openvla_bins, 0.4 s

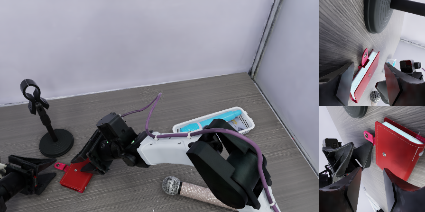R -230 167 770, -76 20 62, 55 71 44, 34. L -329 186 794, 30 -30 90, 14 -92 -36, 49. Camera 741, 1 -68 -73

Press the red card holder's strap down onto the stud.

133 137 135 128 128 128 6 127 130 129 129 128 128 140
